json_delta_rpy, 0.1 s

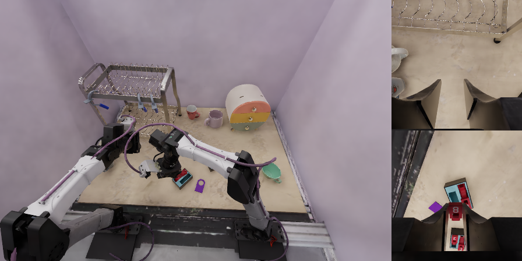R 188 80 138, -21 31 -93, 86 50 -3, 22. L 318 278 165, 75 0 -66, -1 -100 -1, 38. Camera -91 -47 801, 63 4 -78, 4 -100 -1

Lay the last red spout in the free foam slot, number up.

{"right": {"position": {"x": -2.9, "y": -1.6, "z": -1.7}, "rotation": {"roll": -1.3, "pitch": -1.5, "yaw": 2.7}, "grip": 0.12}, "left": {"grip": 0.42}}
